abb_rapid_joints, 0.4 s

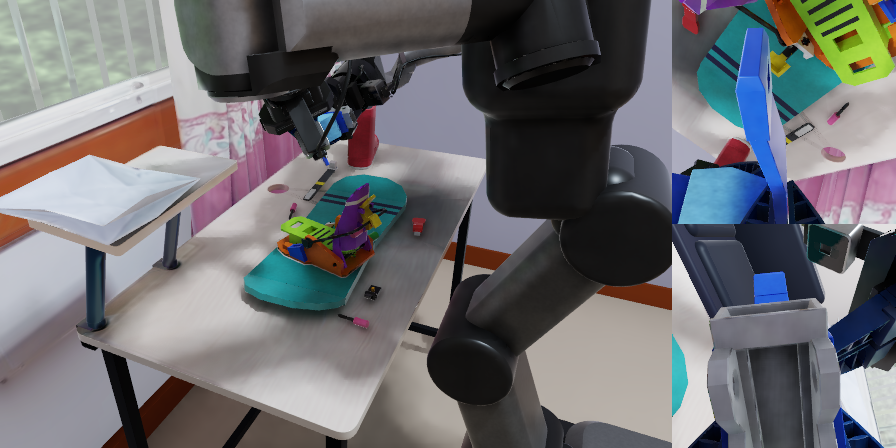R joints -38 -56 47 -84 -149 58 96, 357 -29 249, -3 98 -19, 35 19 92, 51. L joints -75 62 -68 -113 -82 -51 73, 347 6 252, 1 -56 -83, 71 58 -39, 6. Camera -64 816 601, 35 -79 -50, -91 -41 0
T_ROB_R: MoveAbsJ [-37.6,-56.1,47.4,-83.7,-148.8,57.9,96.4], vmax, fine, tool0;
T_ROB_R: g_MoveTo 50.7;
T_ROB_L: MoveAbsJ [-75.0,61.9,-68.3,-112.9,-82.4,-50.5,72.9], vmax, fine, tool0;
T_ROB_L: g_MoveTo 6.0;

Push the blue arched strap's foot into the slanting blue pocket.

T_ROB_R: MoveAbsJ [-37.6,-56.0,47.5,-83.5,-148.6,58.1,96.3], vmax, fine, tool0;
T_ROB_R: g_MoveTo 8.4;
T_ROB_L: MoveAbsJ [-74.7,62.1,-68.2,-113.1,-82.3,-50.0,73.1], vmax, fine, tool0;
T_ROB_L: g_MoveTo 18.7;
